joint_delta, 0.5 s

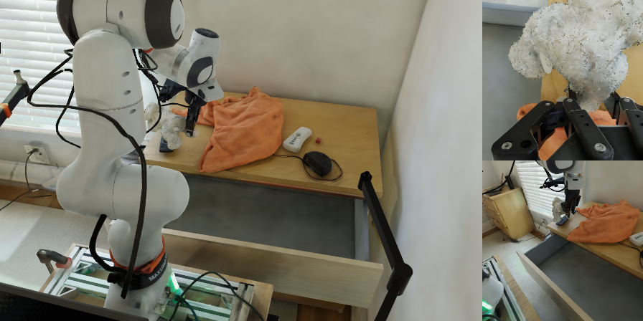R joints 9 10 -5 -131 21 140 69, 520 70 104, -3 21 -98, 99 15 1, 36. Camera -489 -365 905, 73 19 -65, 26 -97 0

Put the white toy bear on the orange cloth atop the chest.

R438689550665614515313464
